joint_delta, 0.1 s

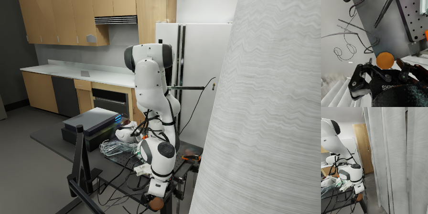R joints -82 16 20 -156 -36 157 -3, 165 -282 2, -22 7 -97, 39 92 -2, 88. Camera 557 -842 750, -50 78 -37, 84 54 0

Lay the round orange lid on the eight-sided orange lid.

R504510495499491519512499
